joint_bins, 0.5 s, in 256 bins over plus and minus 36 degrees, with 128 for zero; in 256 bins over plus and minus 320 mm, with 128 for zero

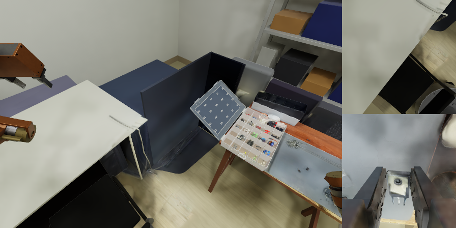R joints 138 -75 2 -91 -45 116 -58, 396 -805 71, -12 7 -99, -51 -86 0, 15. L joints 12 69 -86 -110 -48 148 -47, 606 457 408, 34 -2 -94, -1 -100 2, 84. Base. Camera 163 -3 728, 70 1 -72, 1 -100 0

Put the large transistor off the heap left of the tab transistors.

137 119 90 144 146 125 128 34 128 128 128 128 128 128 128 255 128 128 127
